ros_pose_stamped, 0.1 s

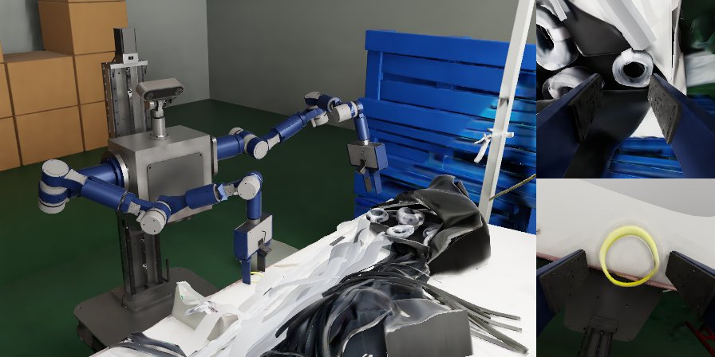R 466 53 16, 0 0 -100, 33 -95 0, 79. L 466 626 145, 20 14 -97, -97 17 -17, 44. Base. Camera 1604 -917 869, -70 63 -34, 67 74 0
right_pose: {position: {x: 0.4664, y: 0.0529, z: 0.0160}, orientation: {x: 0.986, y: 0.165, z: -0.001, w: 0.001}}
right_gripper: {position: 0.0789}
left_pose: {position: {x: 0.4660, y: 0.6255, z: 0.1446}, orientation: {x: -0.643, y: 0.756, z: -0.012, w: 0.122}}
left_gripper: {position: 0.0436}
base: {forward: 0.0000, left: 0.0000, turn_left: 0.000}

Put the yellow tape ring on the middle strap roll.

right_pose: {position: {x: 0.4662, y: 0.0532, z: 0.0126}, orientation: {x: 0.986, y: 0.165, z: -0.001, w: 0.001}}
right_gripper: {position: 0.0770}
left_pose: {position: {x: 0.4659, y: 0.6256, z: 0.1446}, orientation: {x: -0.643, y: 0.756, z: -0.012, w: 0.122}}
left_gripper: {position: 0.0421}
base: {forward: -0.0001, left: 0.0001, turn_left: 0.000}
